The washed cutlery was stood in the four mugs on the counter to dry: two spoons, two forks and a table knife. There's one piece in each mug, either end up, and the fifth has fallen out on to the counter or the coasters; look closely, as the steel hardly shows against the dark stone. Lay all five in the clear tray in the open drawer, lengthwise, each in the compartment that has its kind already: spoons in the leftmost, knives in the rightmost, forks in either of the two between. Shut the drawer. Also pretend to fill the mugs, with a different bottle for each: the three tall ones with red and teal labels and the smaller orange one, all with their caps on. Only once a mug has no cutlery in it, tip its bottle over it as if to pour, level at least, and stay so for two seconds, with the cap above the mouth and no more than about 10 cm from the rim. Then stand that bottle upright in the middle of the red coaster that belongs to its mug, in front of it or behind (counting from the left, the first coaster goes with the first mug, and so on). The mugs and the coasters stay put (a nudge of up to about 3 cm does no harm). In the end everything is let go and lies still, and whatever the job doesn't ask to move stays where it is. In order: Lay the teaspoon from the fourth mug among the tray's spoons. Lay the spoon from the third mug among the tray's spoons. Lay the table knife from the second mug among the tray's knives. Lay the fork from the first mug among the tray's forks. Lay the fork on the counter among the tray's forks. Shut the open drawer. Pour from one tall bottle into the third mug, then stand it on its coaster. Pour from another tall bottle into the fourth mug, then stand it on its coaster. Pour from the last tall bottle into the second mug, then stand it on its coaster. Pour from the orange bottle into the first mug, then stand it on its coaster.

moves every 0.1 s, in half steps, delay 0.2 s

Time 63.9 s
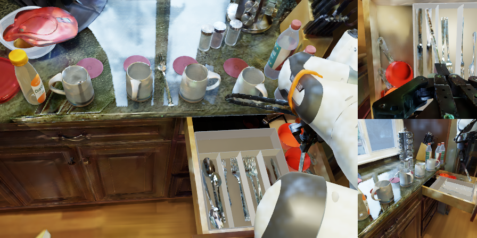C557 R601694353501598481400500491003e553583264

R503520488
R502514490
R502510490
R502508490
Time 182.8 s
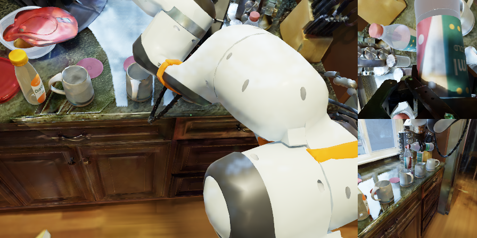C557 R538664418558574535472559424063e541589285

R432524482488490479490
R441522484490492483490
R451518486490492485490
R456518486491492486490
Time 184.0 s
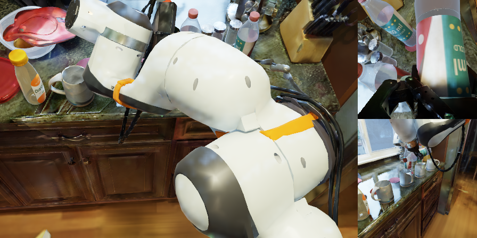C557 R520673410571563531491551415063e533594292

R478502495497496495490
R481500498
R484498499
R484498499
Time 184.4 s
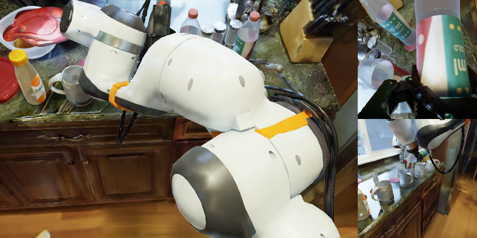C557 R519674409572562531493551414063e532595293

R483498497
R485498496
R490500498
R496500500
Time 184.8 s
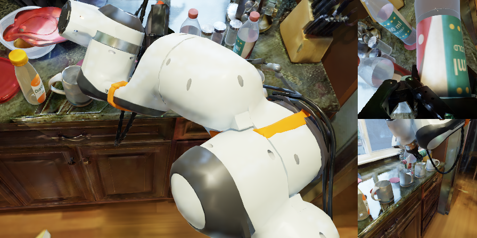C557 R518674409572562531493551414063e532595293

hold
hold
hold
hold
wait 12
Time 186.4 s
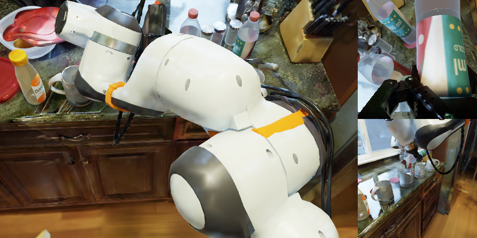C557 R516674409572561531494550414062e531595293

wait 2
R492488515510506511490
R483474530519512522490
R474468543529518533490
R464472550532522540490
R460480552534524544490
R456486552537524545490
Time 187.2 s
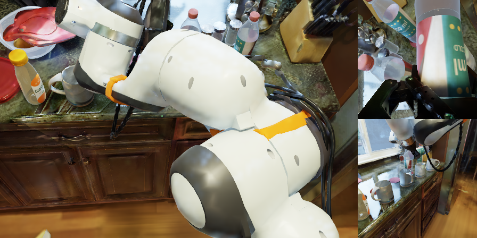C557 R515669413570564533487557419062e532595293

R454492553537524545490
R454496553535524545490
R454498553535524545490
R456496552535524545490
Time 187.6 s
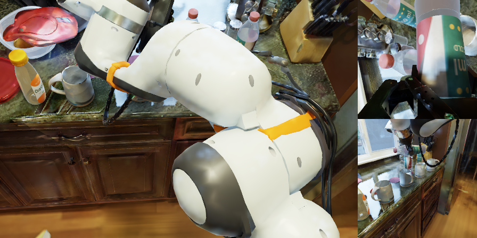C557 R511664420561569538468566432062e533596294

R455498550536524547490
R454498548536524547490
R456500547535524545490
R456502547535524545490
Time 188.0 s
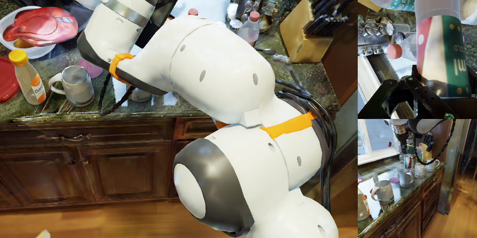C557 R507662426553573543451568446062e533596296

R455504546535524545490
R455506546535524545490
R455508546535522545490
R455508546537522545490
